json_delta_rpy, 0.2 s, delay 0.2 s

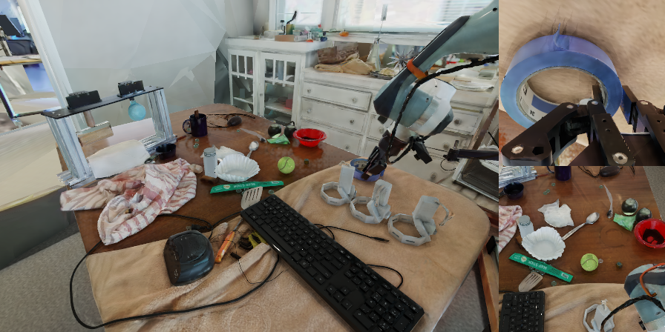R 440 -326 38, 37 8 -93, -21 98 -1, 20. Camera 372 515 522, 47 -72 -51, -84 -54 -2

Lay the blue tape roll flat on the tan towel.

{"arm": {"position": {"x": 0.5, "y": 0.3, "z": -0.5}, "rotation": {"roll": 0.0, "pitch": -0.1, "yaw": -0.2}, "grip": 0.05}}
